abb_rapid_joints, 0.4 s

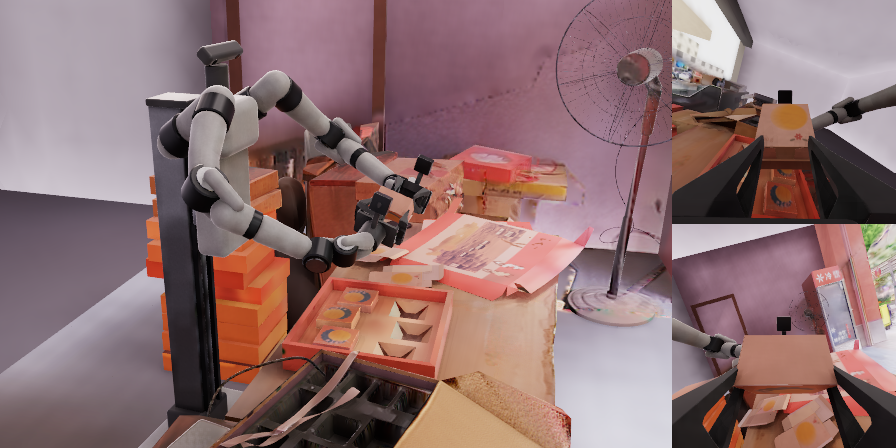R joints -37 52 -57 -88 88 -22 -70, 480 -83 273, 16 92 35, 95 -5 -30, 79. L joints -32 43 -46 -89 76 -10 -68, 485 20 273, 4 -95 31, -95 5 30, 49. Camera 906 -1661 824, -32 88 -34, 94 34 0
T_ROB_R: MoveAbsJ [-36.6,52.2,-56.9,-87.9,88.0,-21.8,-70.0], vmax, fine, tool0;
T_ROB_R: g_MoveTo 79.5;
T_ROB_L: MoveAbsJ [-32.1,43.4,-46.3,-88.6,76.2,-9.9,-67.5], vmax, fine, tool0;
T_ROB_L: g_MoveTo 48.6;

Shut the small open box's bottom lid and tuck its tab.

T_ROB_R: g_MoveTo 76.2;
T_ROB_L: MoveAbsJ [-30.7,41.5,-47.6,-88.2,74.1,-11.3,-66.0], vmax, fine, tool0;
T_ROB_L: g_MoveTo 48.7;
